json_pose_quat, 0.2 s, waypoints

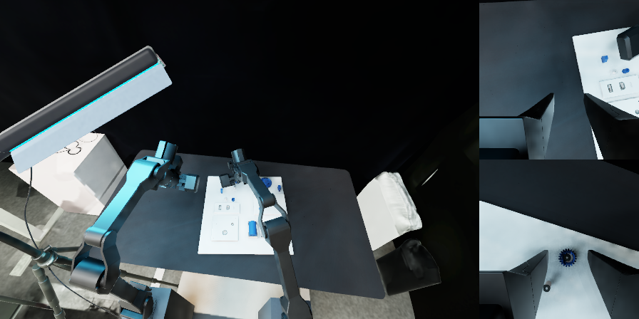R 547 -22 41, 46 19 -87, 39 -92 0, 42. L 386 189 212, 46 -6 -89, -11 -99 1, 32. Camera -44 -67 861, 66 4 -75, 7 -100 1
{"right": {"position": [0.547, -0.022, 0.041], "rotation": [0.050, -0.947, -0.191, -0.252], "gripper": 0.042}, "left": {"position": [0.386, 0.189, 0.212], "rotation": [0.017, 0.970, -0.051, 0.238], "gripper": 0.032}}

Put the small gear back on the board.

{"right": {"position": [0.548, -0.021, 0.036], "rotation": [0.050, -0.946, -0.193, -0.256], "gripper": 0.043}, "left": {"rotation": [0.020, 0.970, -0.047, 0.237]}}
